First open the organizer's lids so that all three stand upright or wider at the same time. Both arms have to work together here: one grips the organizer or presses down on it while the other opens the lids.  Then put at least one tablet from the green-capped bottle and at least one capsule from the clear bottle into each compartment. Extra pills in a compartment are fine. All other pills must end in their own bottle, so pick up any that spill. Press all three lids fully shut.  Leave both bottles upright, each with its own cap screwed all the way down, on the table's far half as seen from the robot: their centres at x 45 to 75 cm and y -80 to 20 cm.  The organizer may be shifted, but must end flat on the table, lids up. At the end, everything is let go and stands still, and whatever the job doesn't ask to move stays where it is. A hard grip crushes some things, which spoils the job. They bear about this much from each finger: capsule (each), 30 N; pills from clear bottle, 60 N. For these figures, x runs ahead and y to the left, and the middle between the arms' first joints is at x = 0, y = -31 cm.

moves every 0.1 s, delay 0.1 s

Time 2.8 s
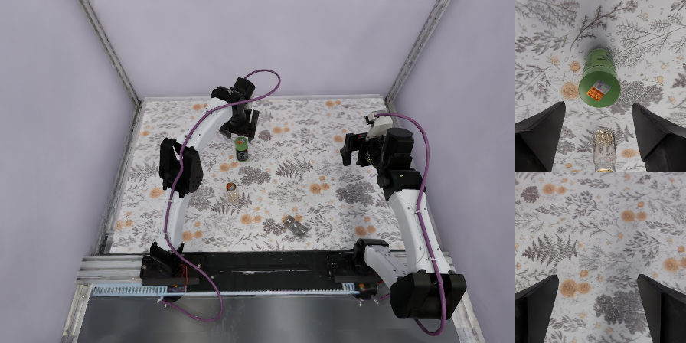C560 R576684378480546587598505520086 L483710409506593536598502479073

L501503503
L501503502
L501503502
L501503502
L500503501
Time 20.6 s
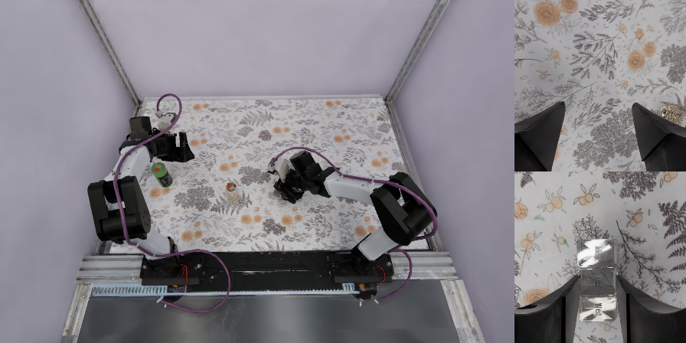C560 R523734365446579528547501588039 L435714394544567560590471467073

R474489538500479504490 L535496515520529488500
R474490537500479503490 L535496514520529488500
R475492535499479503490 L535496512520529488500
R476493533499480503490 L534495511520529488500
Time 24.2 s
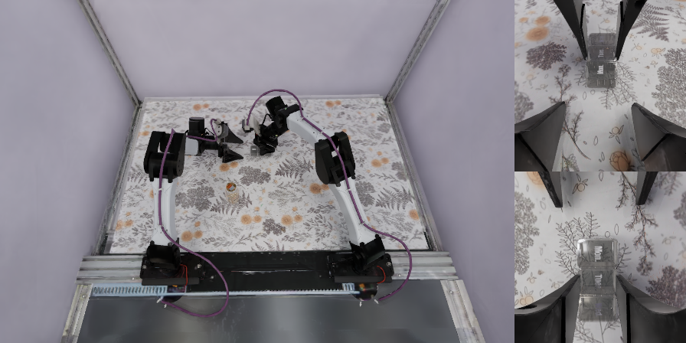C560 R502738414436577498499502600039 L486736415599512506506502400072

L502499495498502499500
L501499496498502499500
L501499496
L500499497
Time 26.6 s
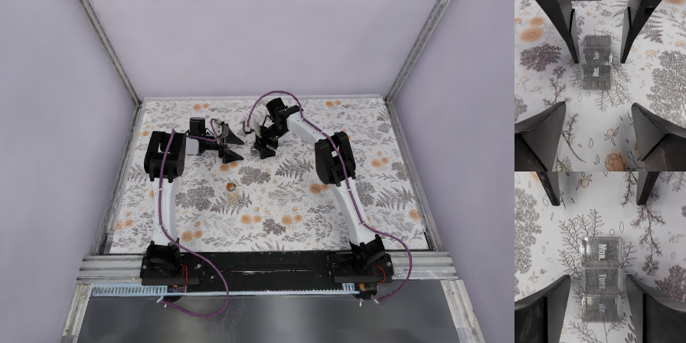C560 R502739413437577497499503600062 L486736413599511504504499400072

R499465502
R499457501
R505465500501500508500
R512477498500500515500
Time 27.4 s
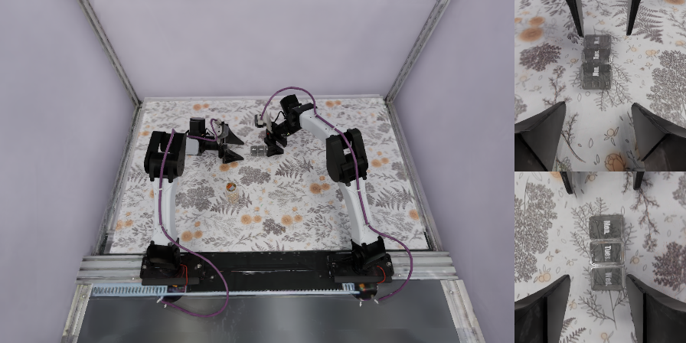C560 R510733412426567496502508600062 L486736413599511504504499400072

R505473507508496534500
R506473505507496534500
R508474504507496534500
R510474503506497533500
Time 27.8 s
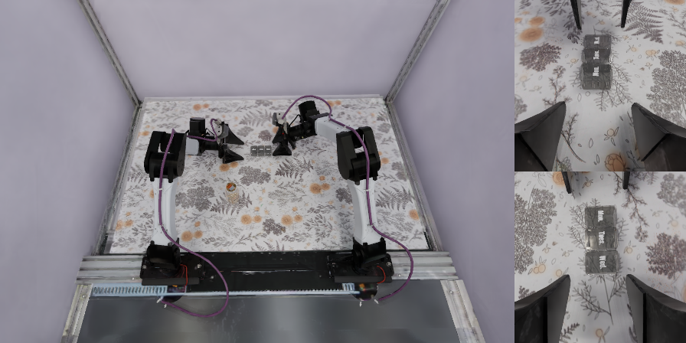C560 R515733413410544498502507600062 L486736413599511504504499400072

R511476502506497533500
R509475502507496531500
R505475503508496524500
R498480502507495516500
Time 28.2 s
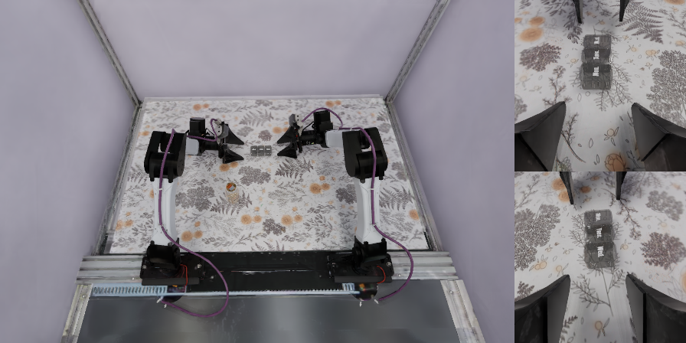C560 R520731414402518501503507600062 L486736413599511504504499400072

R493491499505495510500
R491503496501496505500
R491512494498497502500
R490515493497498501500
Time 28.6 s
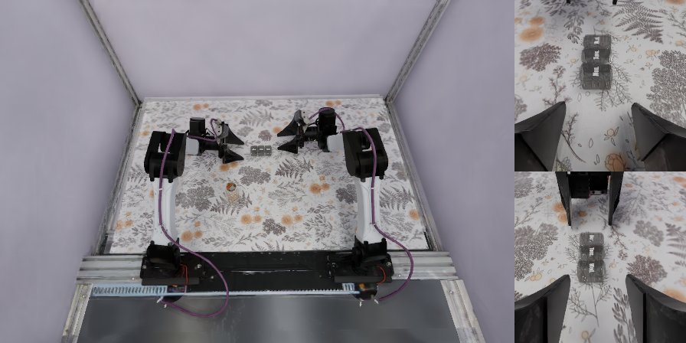C560 R519726416400508500500499600062 L486736413599511504504499400072

R488516492496498500500
R490516493497498500500
R493516494496499500500
R496514495497500500500
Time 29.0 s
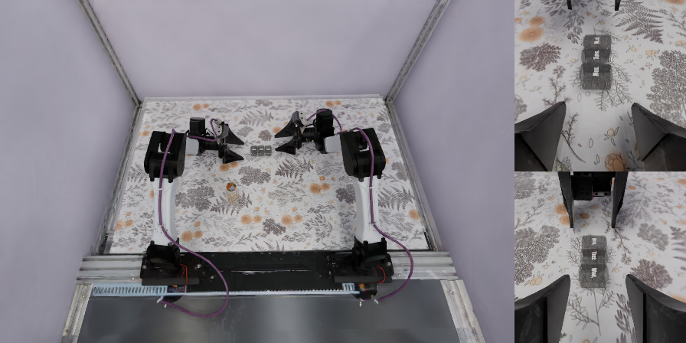C560 R517726415400507498498499600062 L486736413599511504504499400072

R497513496497500500500
R497513496497500500500
R497513495496500499500
R498513495496500499500
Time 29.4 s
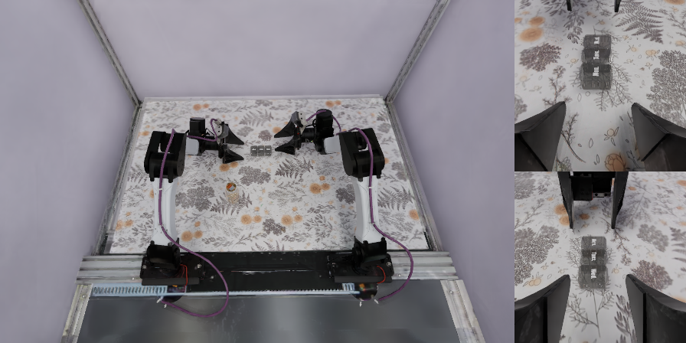C560 R516727415400506498498499600062 L486736413599511504504499400072

R498509496497500499500
R499505499
R500502500
R501502501
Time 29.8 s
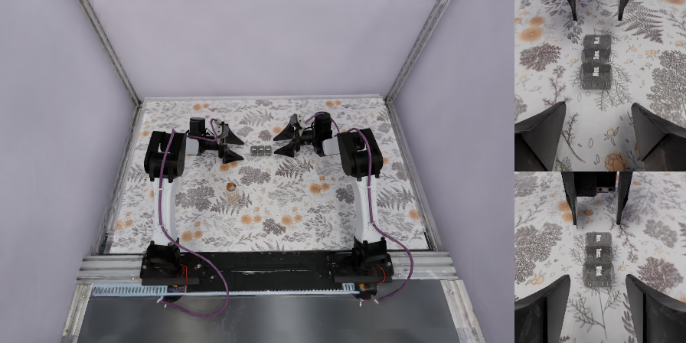C560 R516729414400507497498501600062 L486736413599511504504499400072

hold
hold
hold
hold
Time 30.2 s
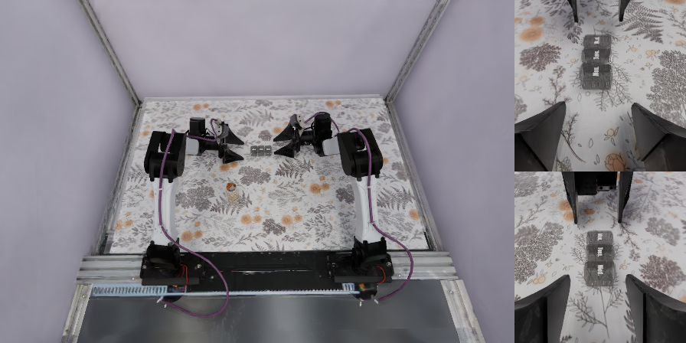C560 R516730414400507497498503600062 L486736413599511504504499400072

R500499502
hold
L505502501
L510505501
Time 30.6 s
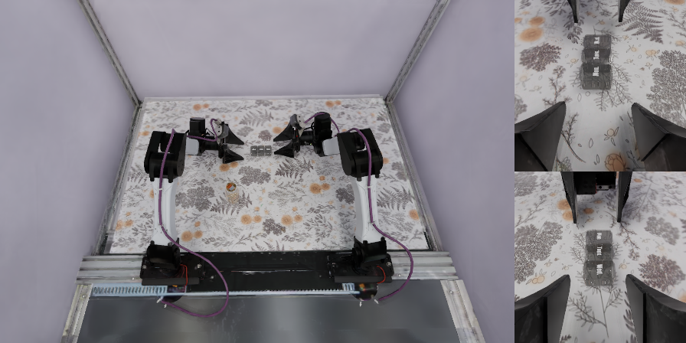C560 R516730414400507498498503600062 L486736413599511504504499400072

L514507502
L516507503
L513505504501500500500
L511501505
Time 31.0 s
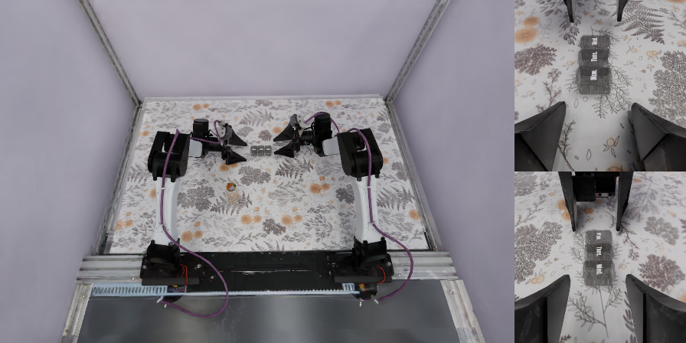C560 R516730414400507498498503600062 L490739413599510502502499400072

L509500505
L510500504
L508500503
L508500503
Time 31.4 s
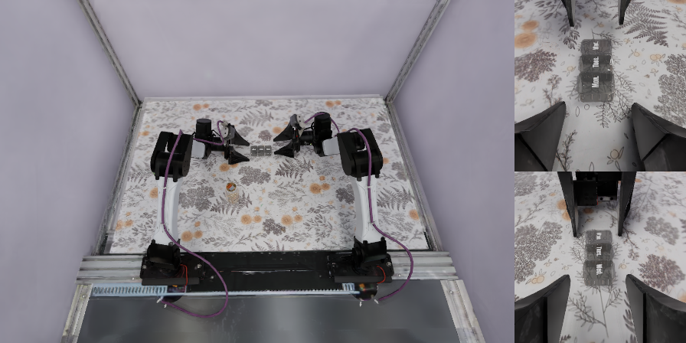C560 R516730414400507498498503600062 L492739414599510502502501400072

L507501503
L506501503
L504501503
L503501503
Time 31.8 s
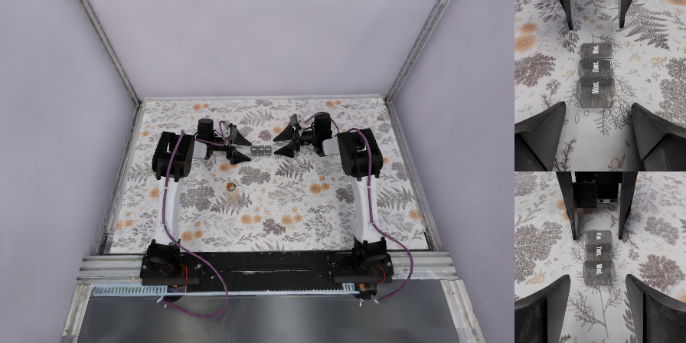C560 R516730414400507498498503600062 L494739414599510502502501400072

L502501503
L502501503
L502501503
L501501502
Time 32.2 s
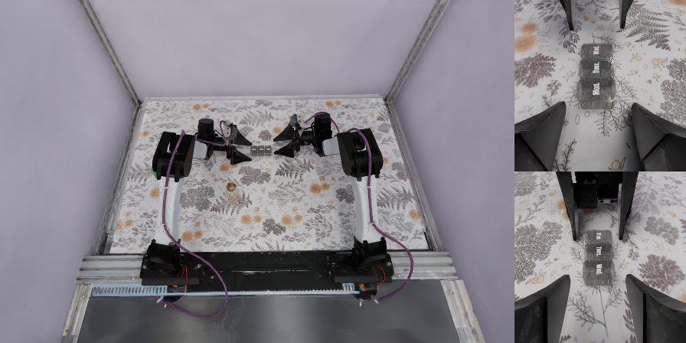C560 R516730414400507498498503600062 L494739414599510502502501400072

hold
hold
hold
hold
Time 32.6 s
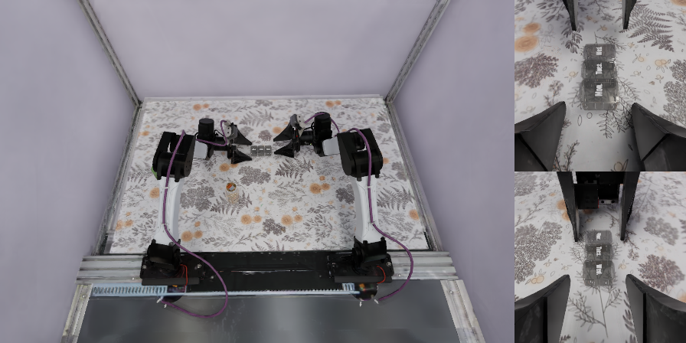C560 R516730414400507498498502600062 L494739415599510503503501400072

hold
L500501499499500500480
L500500499499500500480
L500500499500500500475
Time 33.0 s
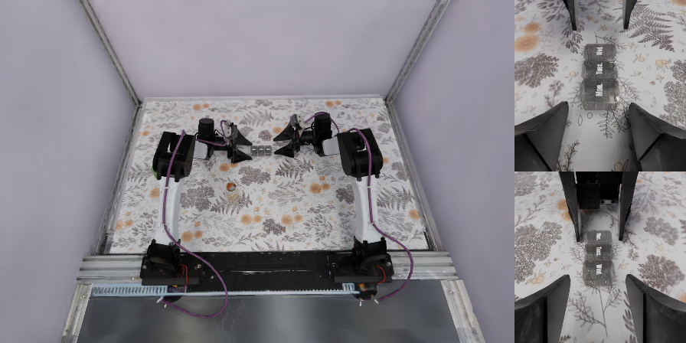C560 R516730414400507498498502600062 L494739415599510503503501400060

L500501499500500500488
L500500499500500500484
L500500499500500500491
L500500499500500500480
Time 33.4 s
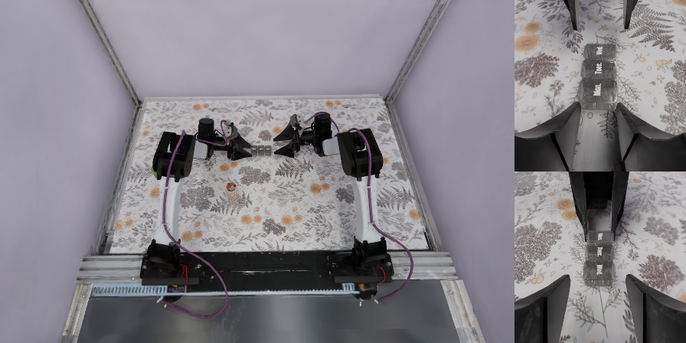C560 R516730414400507498498502600062 L494739415599511504504501400039

L500501499500500500482
L500501499500500500483
L500501498499500500483
hold
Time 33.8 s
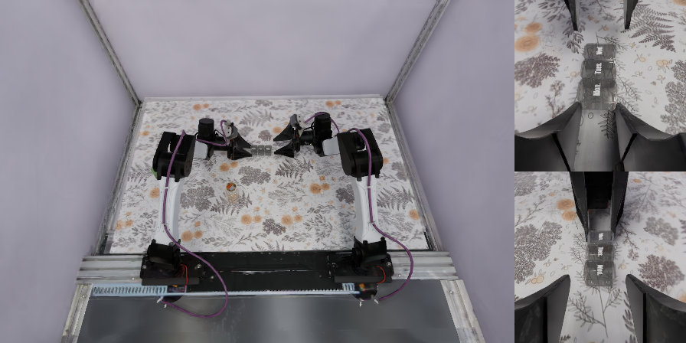C560 R516730414400507498498502600062 L494739415599511504504501400038

L500501498
L499501498
hold
hold
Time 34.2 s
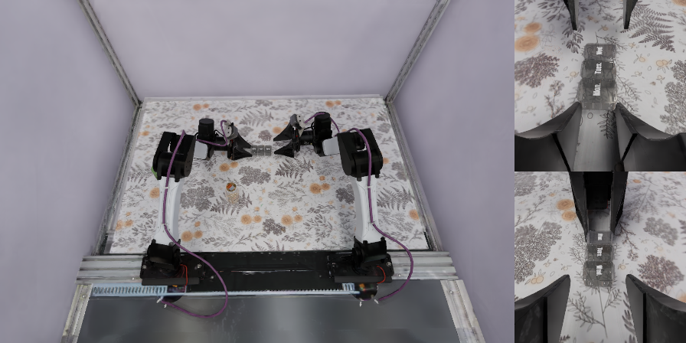C560 R516730414400507498498502600062 L495739415599510504504501400038

R490510500500500500493
R480520501501500501493
R479521501500500500494
R483518499
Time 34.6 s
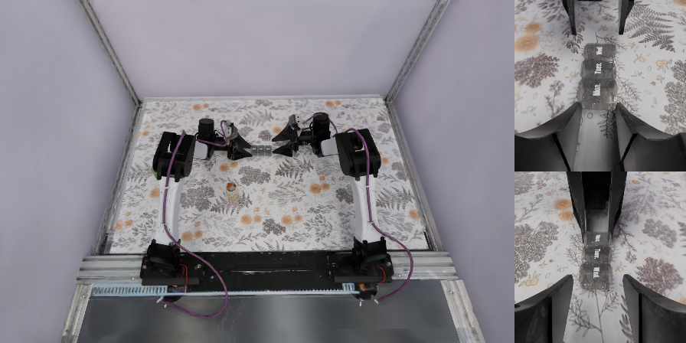C560 R513732415400507498498500600055 L495739415599510504504501400038

R492506500499501500469
R498496504501502501470
R500496504501501501479
R500497502501501500486
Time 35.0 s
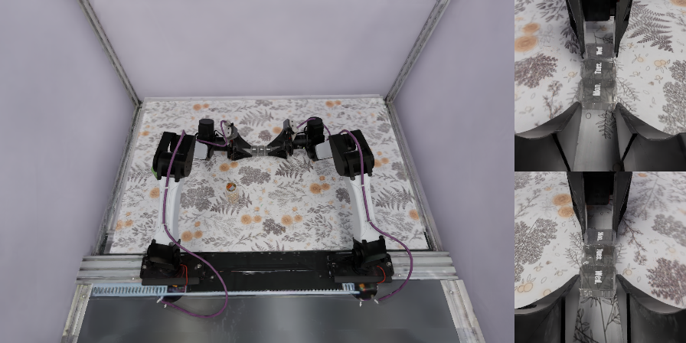C560 R510736414400507497497502600039 L495739414599510503503500400038

R500497502501501500486
R500497502501501500486
R500497502492501500490
R501497502484500500490
R502496504476501500490
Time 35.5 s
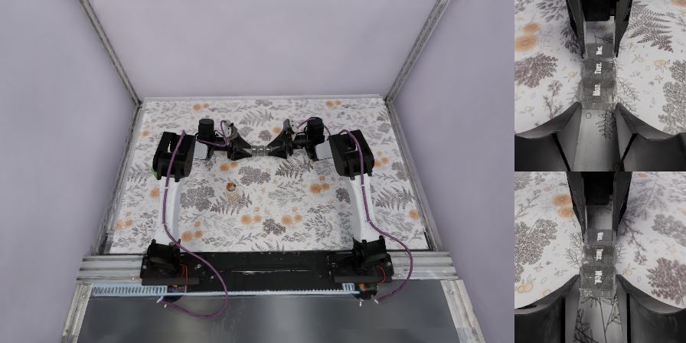C560 R510736414400507497497504600039 L494739414599510503503500400038

R503495505470501500490
R503495504469500500490
R503495503470500500490 L502501499
R503497502477500499514 L502500499
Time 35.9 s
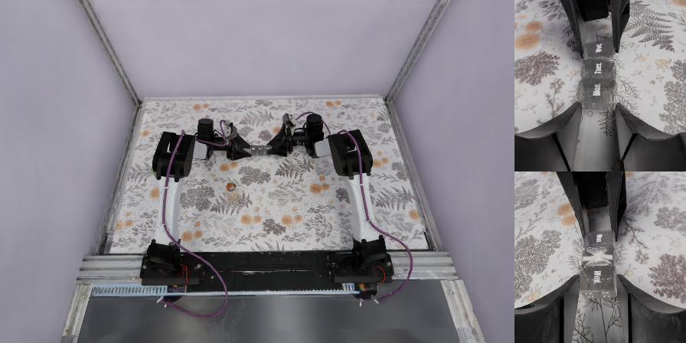C560 R509735415400506495497524597041 L494739415599510504504500400038

R503498500483501499514 L502501498
R503499499489501499512 L502500498
R503502497492500499500 L502500498
R503503498494500499500 L502500498
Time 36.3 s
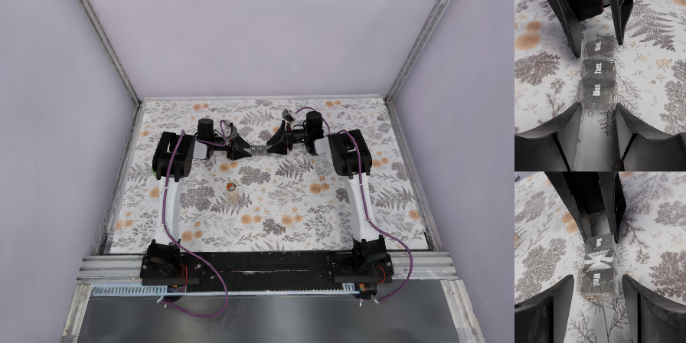C560 R509734416400506495497536593054 L494739415599510504504500400038

R504503498495500499500 L502500499
R503502499497500500500 L501501499
R496500498507500500500 L501501499
R489499496517500500500
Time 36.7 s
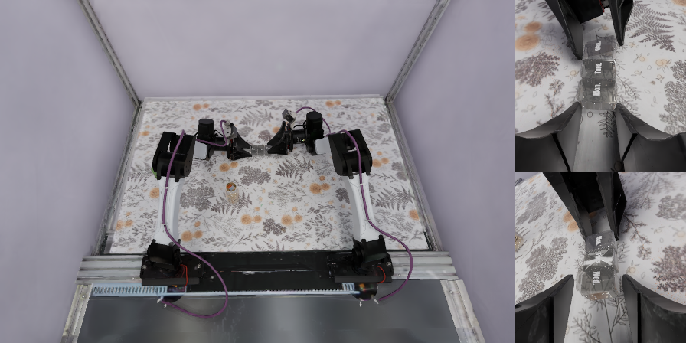C560 R510734415400506495498540592054 L494739415599510504504500400038

R482500495525500500500
R478501494531500500500
R477499493533499501500
R480496495535499501500
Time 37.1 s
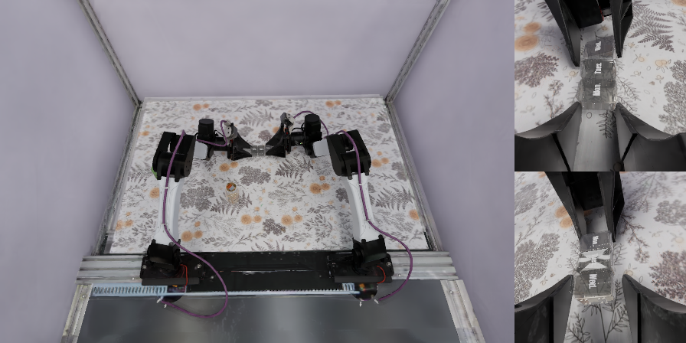C560 R507737415400507497498526597054 L494739415599510504504500400038

R488493498526500501500
R495491500517501501500
R497490500510501501470
R497490499507500501470
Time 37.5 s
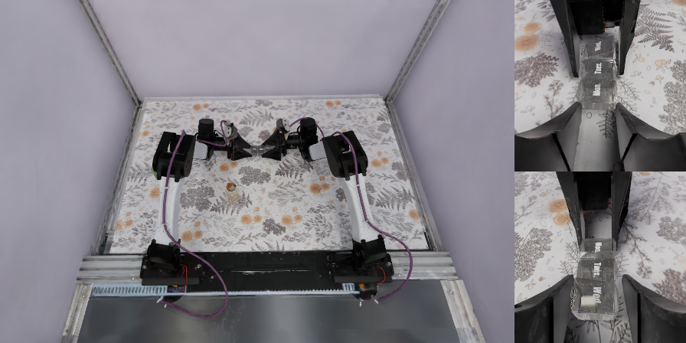C560 R504738414400507497498508600050 L494739415599510504504500400038

R497491498506500501479
R497491498506500501486
R497491499506501500486
R497491499506501500486
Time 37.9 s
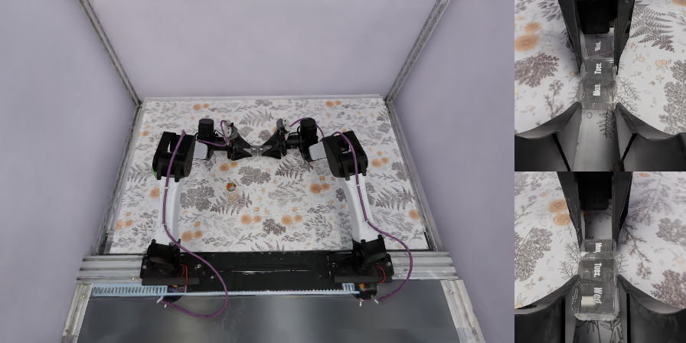C560 R504738414400507497498506600039 L494739415599511504504500400038

R498491500496500500490
R499491502487499501490
R499490503478499501490
R499489505471499501490
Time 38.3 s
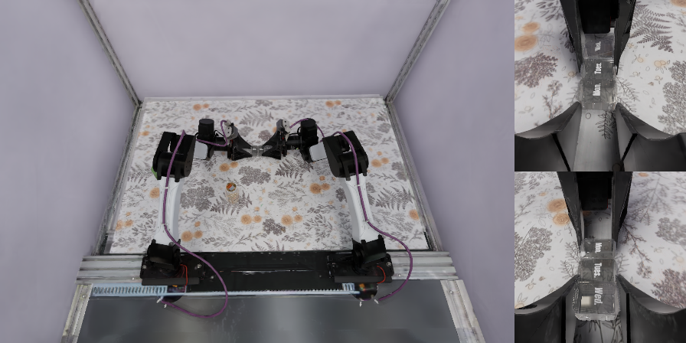C560 R504738414400508498499507600039 L495739414599510503504499400038

R499489506468499501490
R499489506467499501490 L500501502505500500490
R500491505473499501516 L501501502507501500490
R500492504479499501516 L501501502508501500490
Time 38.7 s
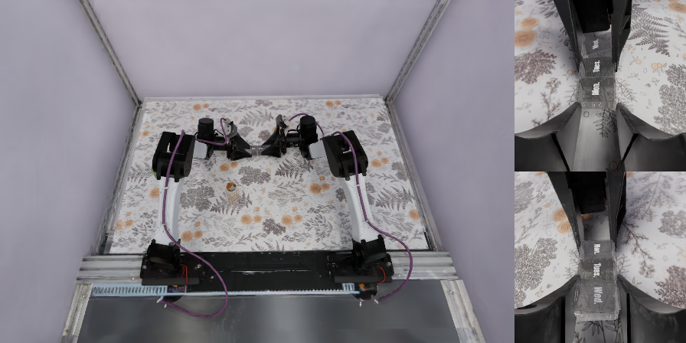C560 R503736414400507497499525597040 L494739414599511504504494400039

R500494503485499501513 L501501502507500500490
R501501499489498500500 L500501503505500500490
R502504499492498500500 L499501503503499500490
R502504500494498500500 L498500503
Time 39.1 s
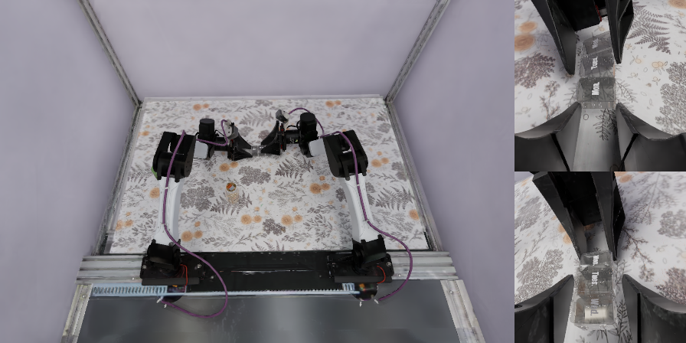C560 R503733415400506497500536593054 L495739414599511503503498400039

R502505499495498500500 L498500503
R495507496505498500500 L498500503
R489509494513498499500 L498500503
R484511494521499499500 L498500503
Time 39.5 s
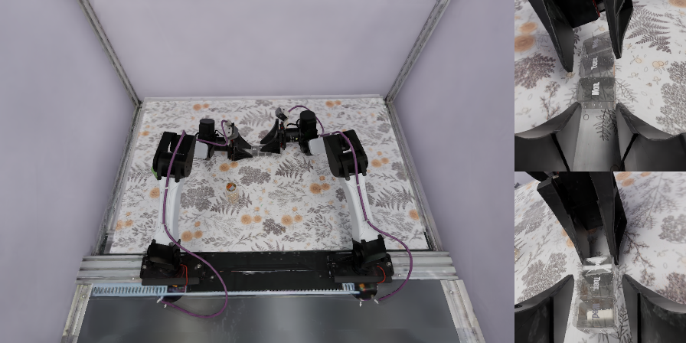C560 R502732416400506496498536593054 L495739414599511503503499400039

R482511494524500499500 L498500502
R482512494522501500500
R486511496524502500500
R490509499526503500500
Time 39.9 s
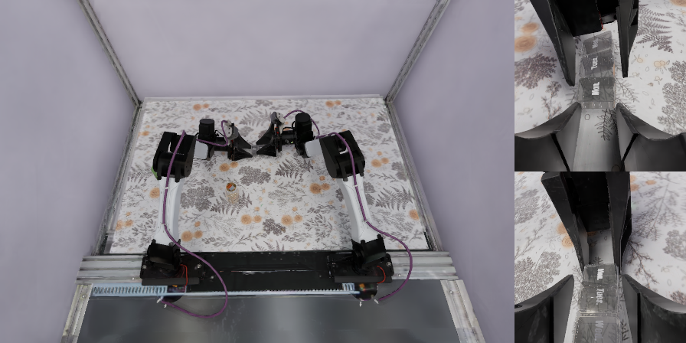C560 R498733414400506494495519598054 L495739414599511503503500400039

R495509500521504500500
R497507500514503499500
R498504501507503499500
R499503501504503499470
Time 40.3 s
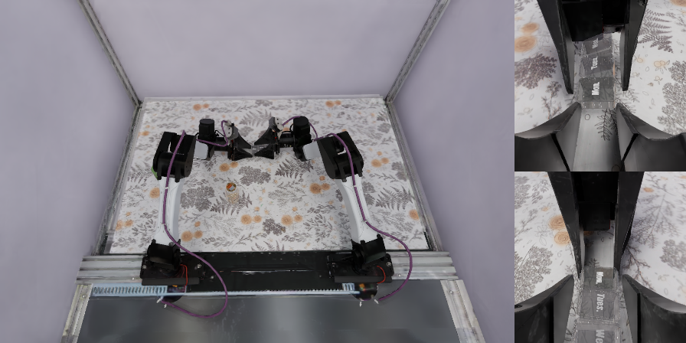C560 R496735414400506495496504600054 L495739414599511503503500400039

R499503500502503499470
R499503500502503499479
R499503499502502499486
R499503499502502499487
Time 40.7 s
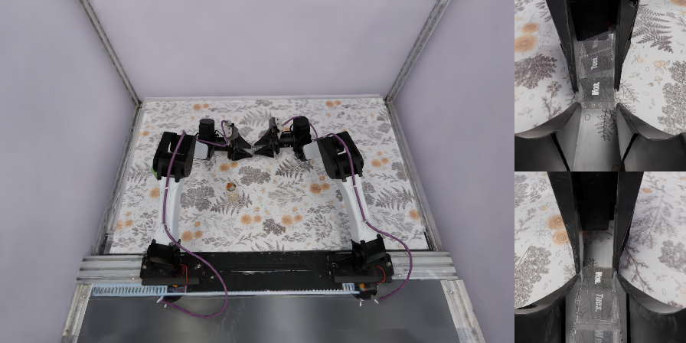C560 R496735414400506496496503600039 L495739414599511503503500400039

R499503499502502500487
R500502500493502499490
R500502501484502499490
R501501502475501499490
R501500504468501499490
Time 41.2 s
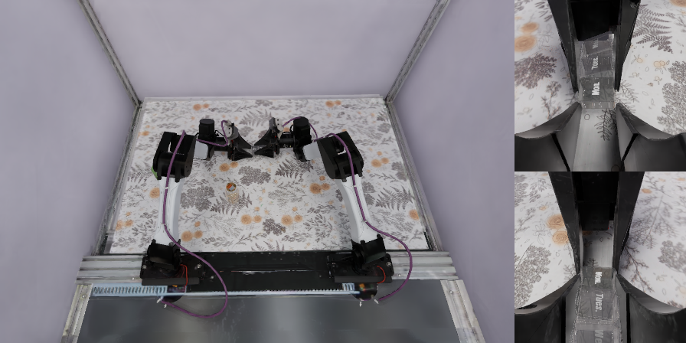C560 R496735414400506496497504600039 L495739414599511503503500400039

R501500504466500499490
R501500505468500499490
R501502504475500500490
R502502503482500500490
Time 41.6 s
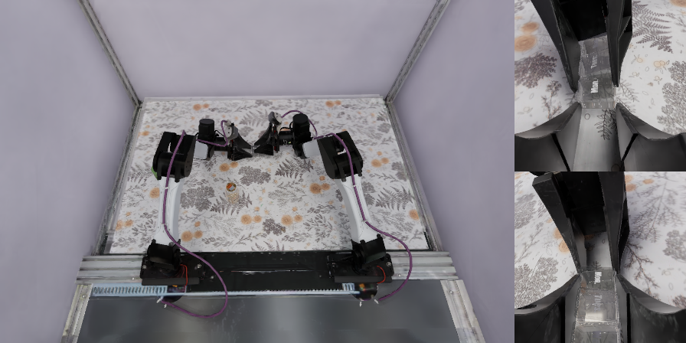C560 R496733415400506496498527596039 L495739414599511503503500400039

R502503502487500500490
R502504501490499500490
R502504501491499500490
R502504501492499500490
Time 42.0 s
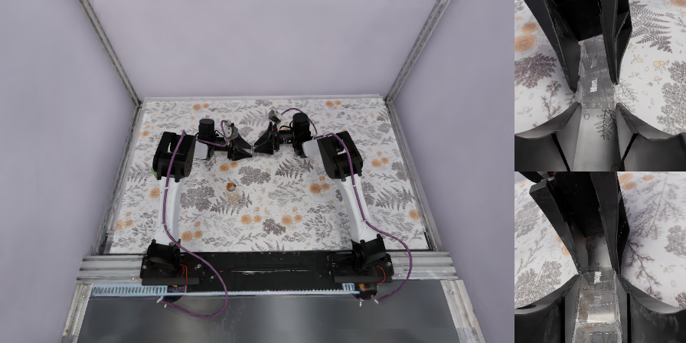C560 R496733415400506497499534594040 L495739414599511503503500400039

R502504501493499500490
R501505500495499500490
R501505499497499499490
R501505499
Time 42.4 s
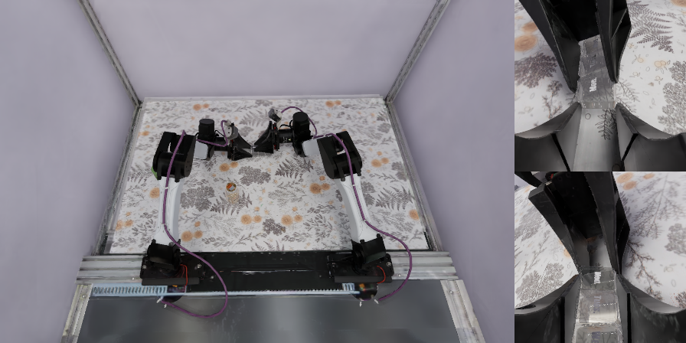C560 R496733415400505496498539592040 L495739414599511504504500400039

R501505499
R501505498
R500505498
R501505498
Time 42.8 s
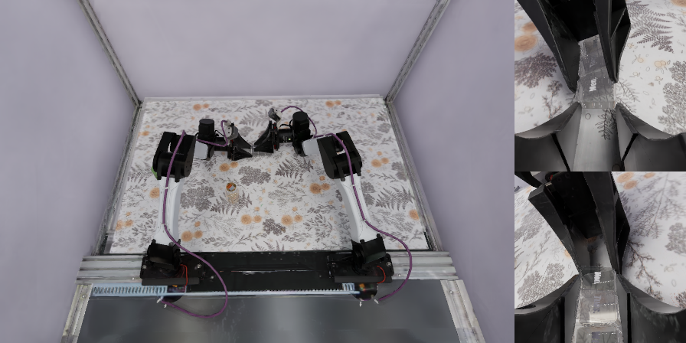C560 R496733415400506495498540592040 L495739414599511504504500400039

R501505498500500500515
R501505499500500500515
R501504498499500500514
R500499500
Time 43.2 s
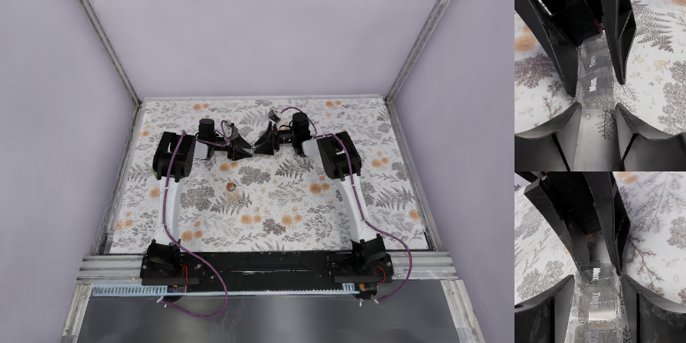C560 R496735415400506495498542591053 L495739414599511504504501400039

R500497500
R500497501
R500497501
R499495501510500501507
R498493501518500502507
R498491502526499503511
